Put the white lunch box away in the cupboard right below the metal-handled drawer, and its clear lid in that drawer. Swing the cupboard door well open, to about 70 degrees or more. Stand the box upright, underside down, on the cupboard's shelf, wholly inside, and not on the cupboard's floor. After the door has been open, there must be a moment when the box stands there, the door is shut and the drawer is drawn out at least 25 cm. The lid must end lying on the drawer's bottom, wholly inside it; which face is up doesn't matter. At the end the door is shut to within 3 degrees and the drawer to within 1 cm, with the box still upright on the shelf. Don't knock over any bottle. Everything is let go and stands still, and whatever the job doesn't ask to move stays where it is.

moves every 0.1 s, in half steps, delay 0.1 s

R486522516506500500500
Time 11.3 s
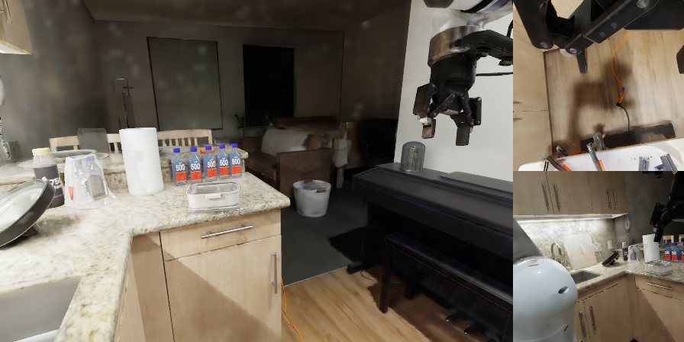C514 R590521376484595472405478478088e602446276

R471542530511498501500
R456562544515498500500
R457554536513498501500
R454556539513498501500
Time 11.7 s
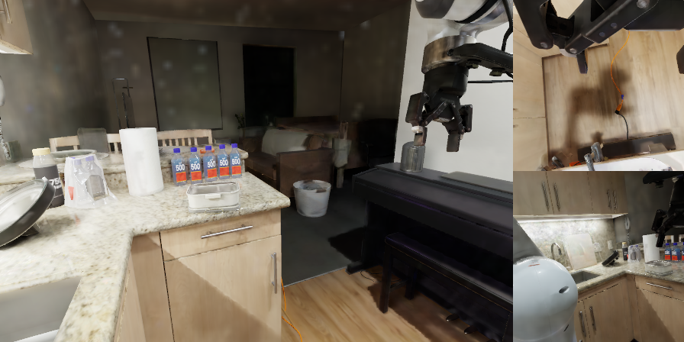C514 R588527380485596477405479477088e602446276

R451558543515498502500
R444562549517500504500
R454550537513500503500
R454552537513500503500
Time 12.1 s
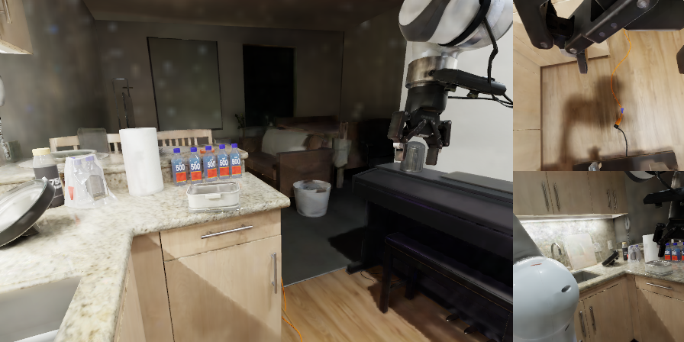C514 R582535386485597484406481473088e601445279

R451556541513500503500
R446564549517500504500
R456552538513500503500
R454554539513500503500
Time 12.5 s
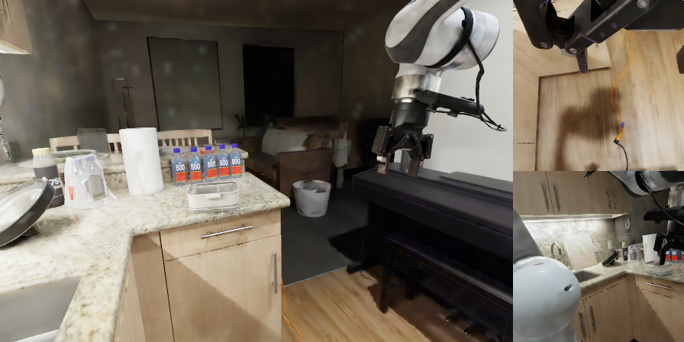C514 R576543392484598491406482471088e600444283

R451556543513500503500
R446562549517498504500
R456552538513498503500
R457556540513498503500
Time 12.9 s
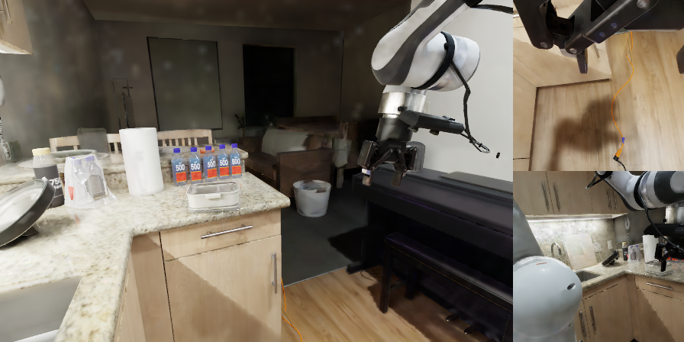C514 R570552398484599498406484469088e598443288

R454558545513498503500
R449564550517498504500
R457552540513496503500
R457556540513496503500
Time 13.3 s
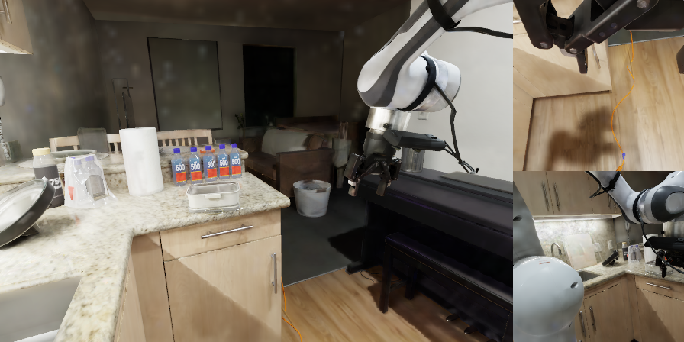C514 R564560404483598505406486468088e595443295

R456558544515496502500
R449566552517494504500
R458554539513496503500
R459558541513496501500
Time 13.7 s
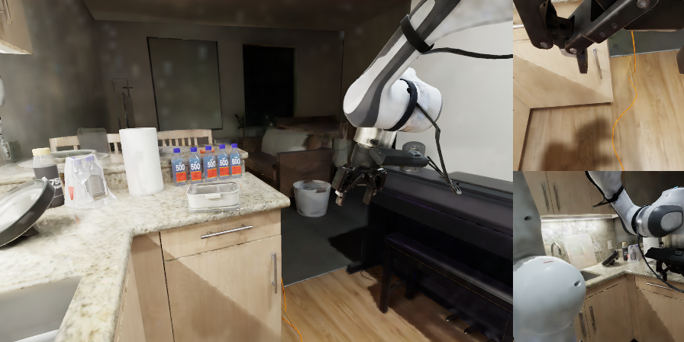C514 R557568409482598512407487466088e590443303

R459560548515496500500
R450564556519494501500
R460554547515494500500
R459558550515496500500
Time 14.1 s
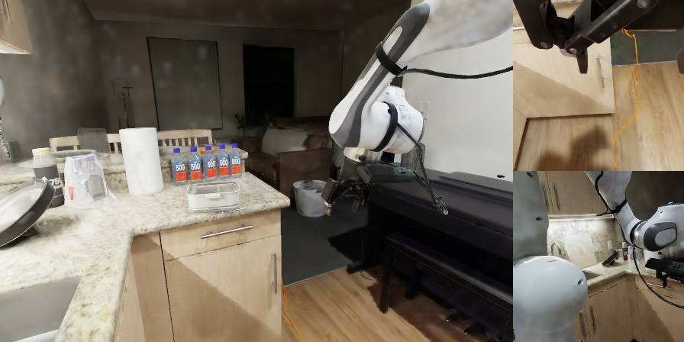C514 R552576414481597518407489464088e584445312

R457558556515496500500
R450564564519496501500
R458554554515496500500
R459560556514496498500
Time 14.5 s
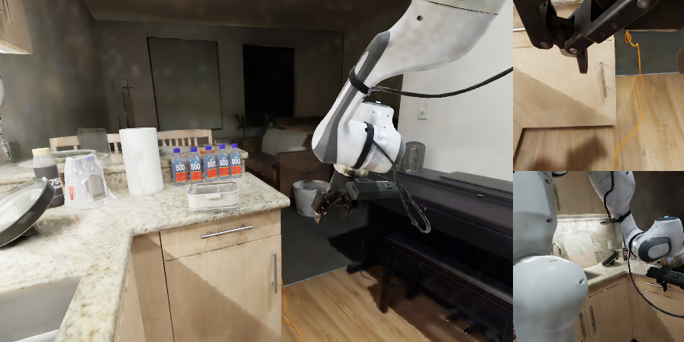C514 R546584420480595525408490463088e577448321

R460562562516496498500
R456566569518496499500
R469552555515496500500
R467556558515496500500
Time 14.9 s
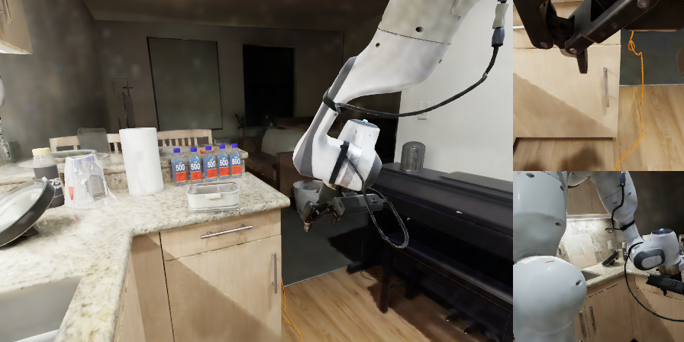C514 R539593426480593531408493461088e571454331

R464558563516496500500
R467550558515498500500
R463556559515498500500
R463558559515498500500
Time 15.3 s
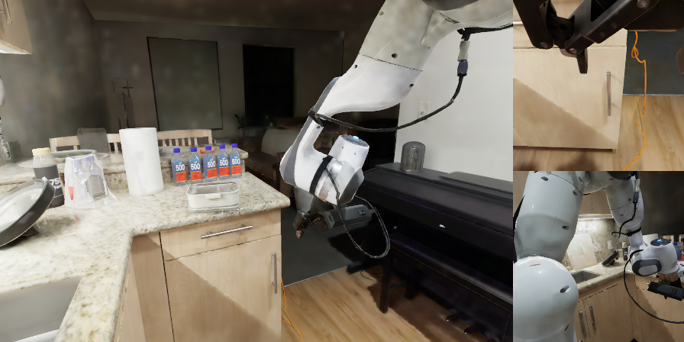C514 R534600431479591536409496459088e570461342

R465554556515498502500
R470550553515500502500
R475542550513500501500
R478534545511500501500
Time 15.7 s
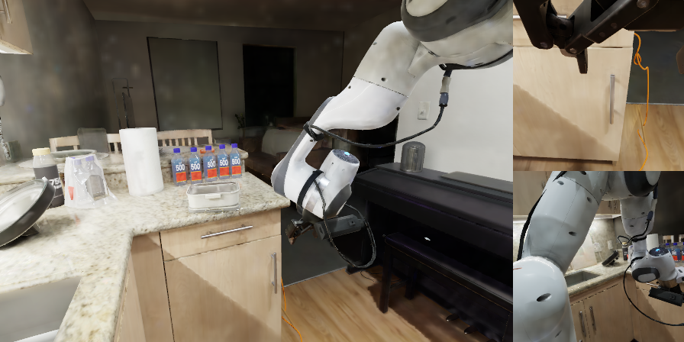C514 R529608436478588541409497458088e574470353

R479526538510498499500
R480518534510498499500
R485514529508498500500
R487512528508498500500
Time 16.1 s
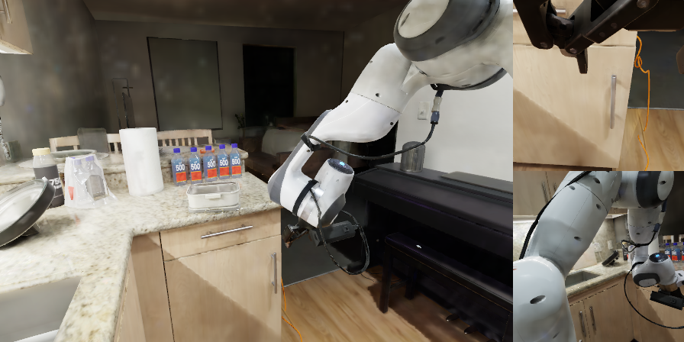C514 R527612439478587544409498458088e575476359

R488512528508498500500
R488512528508500500500
R491508523506500500500
R494504518
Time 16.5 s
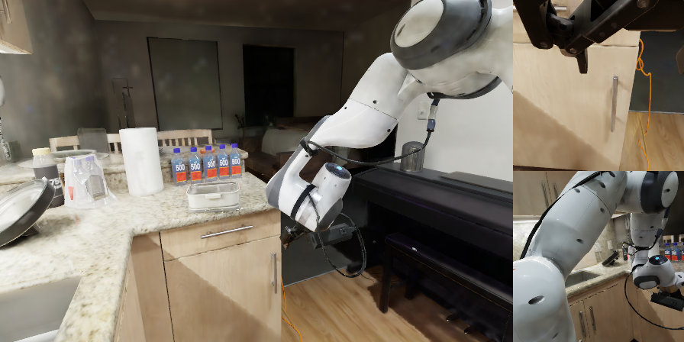C514 R525614441478586546410499457088e576479361

R496500516
R498496515
R498494515
R497494513
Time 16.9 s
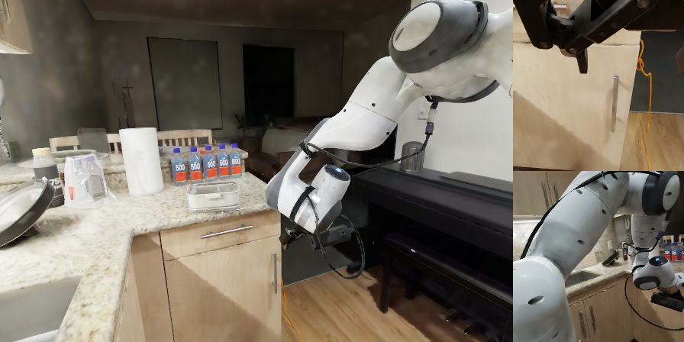C514 R525615442478586546410499457088e576480362

R499498511
R500500506
R499502504
hold
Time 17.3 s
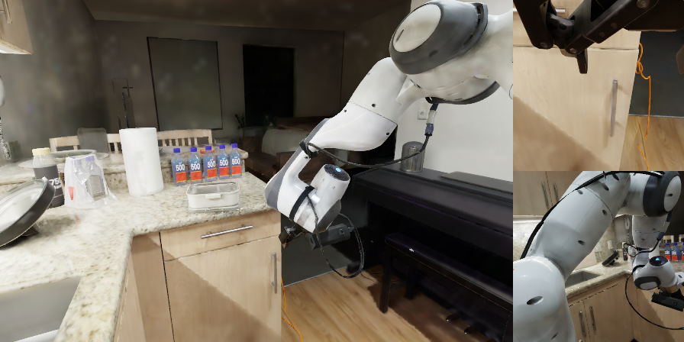C514 R525614443478585547409500458088e576481363

hold
hold
hold
hold
R492520517500500500460
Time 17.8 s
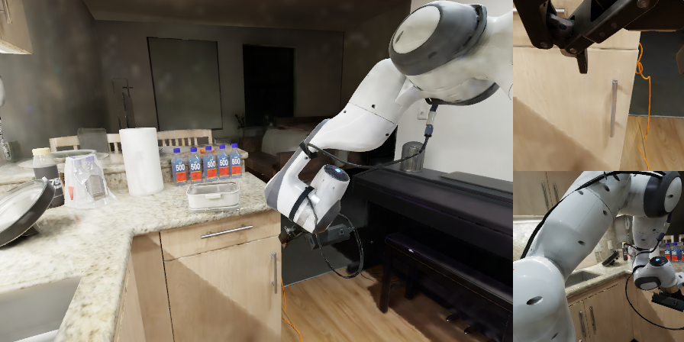C514 R525614444477585547409500458088e576482363

R482542535502502500460
R478554545502502500464
R473570556502504500473
R471578563501504498483
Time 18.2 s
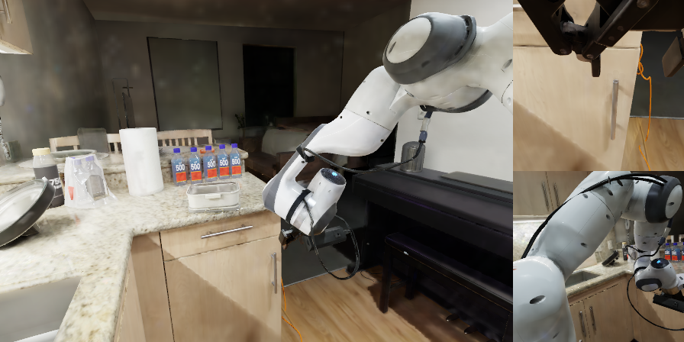C514 R523618447477585548409499458062e574486365

R471574563500504500492
R467574566500504500500
R466572569500506502500
R469564564500508502500
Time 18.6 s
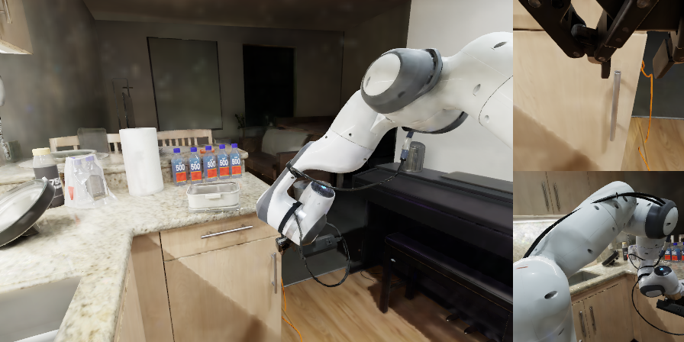C514 R520629455479585549409501459049e567497368

R465566567501510504500
R465566565499510504500
R464562563499510504500
R466552560501508504500
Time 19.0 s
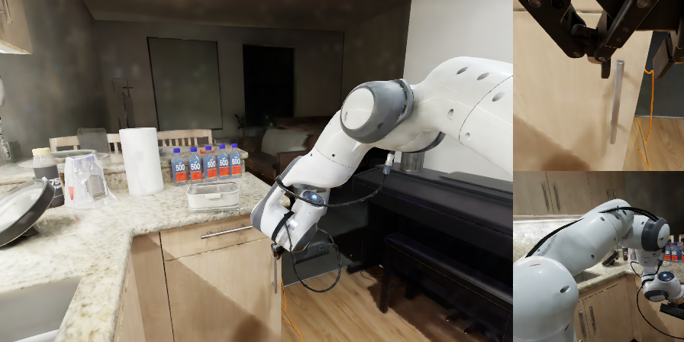C514 R516638462480585549408502460049e558507368

R469542555501508504500
R471534549501506506500
R478522536500506506500
R483518531500506506500
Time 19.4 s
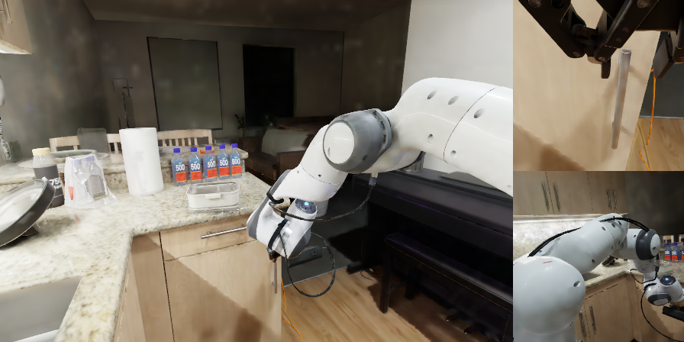C514 R513645468481584550408502461049e550517366

R487514528497506505500
R486512526497506505500
R486512524499506504500
R483512521499506504500
